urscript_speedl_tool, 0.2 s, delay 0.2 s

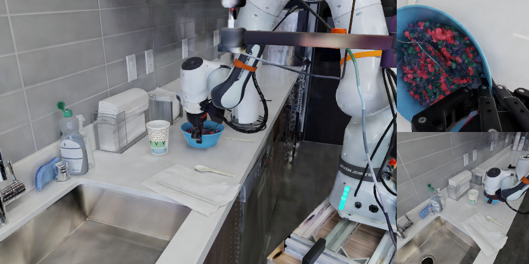R 0 512 1193, 6 92 38, -17 39 -91, 3. Camera 555, 0 37 93, 100 1 0

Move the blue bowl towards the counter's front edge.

speedl(in_tool([-0.003, -0.003, -0.003, 0.00, 0.00, 0.00]), a=5)
rq_move(255)
